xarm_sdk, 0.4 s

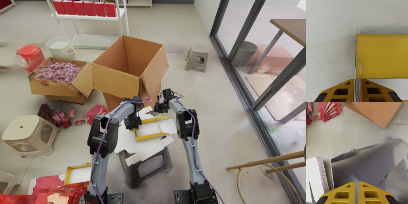R 569 -65 468, 28 53 -80, 13 -85 -51, 0. L 385 84 525, -6 -1 -100, 18 -98 0, 3. Camera -65 -1 1345, 63 -4 -77, -5 -100 2
right.set_servo_cartesian([568.5, -64.5, 468.3, -147.3, -17.9, -2.4])
right.set_gripper_position(0)
left.set_servo_cartesian([385.3, 84.2, 525.0, -180.0, 3.6, 10.3])
left.set_gripper_position(30)

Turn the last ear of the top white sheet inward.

right.set_servo_cartesian([536.6, -144.2, 530.7, -174.4, -14.9, 6.8])
left.set_servo_cartesian([385.4, 84.2, 525.2, -180.0, 3.5, 10.3])
left.set_gripper_position(0)
